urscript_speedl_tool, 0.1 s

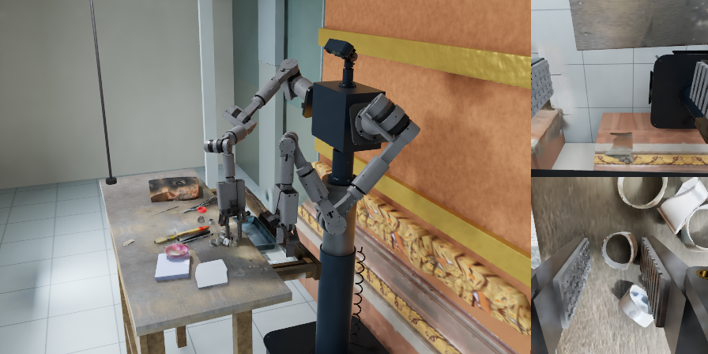R -113 817 1628, 6 99 -15, -94 1 -33, 33. L 57 723 1341, -1 100 -2, -31 1 95, 81. Camera 836, 0 34 94, 100 0 0

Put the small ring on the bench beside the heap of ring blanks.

speedl(in_tool([0.005, 0.005, -0.029, 0.00, 0.00, 0.00]), a=5) # right
rq_move(144) # right
speedl(in_tool([0.000, 0.000, 0.000, 0.00, 0.00, 0.00]), a=5) # left
rq_move(0) # left
